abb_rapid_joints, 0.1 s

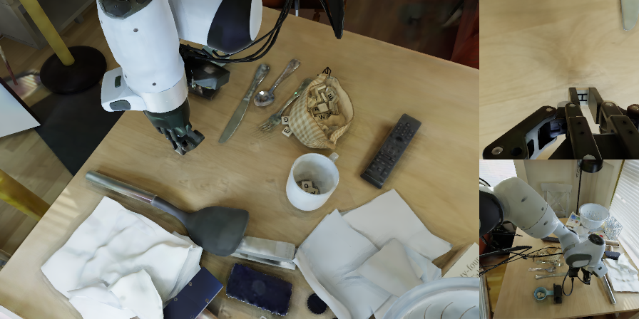R joints 0 42 -12 -105 13 146 18, 626 -123 29, 0 1 -100, 60 80 0, 17. Camera 961 -1 596, -47 0 -88, 0 100 0
MoveAbsJ [-0.3,42.2,-11.5,-105.0,13.2,146.2,18.2], vmax, fine, tool0;
g_MoveTo 16.9;

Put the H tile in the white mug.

MoveAbsJ [1.7,34.0,-13.3,-106.9,10.2,139.9,17.0], vmax, fine, tool0;
g_MoveTo 0.5;
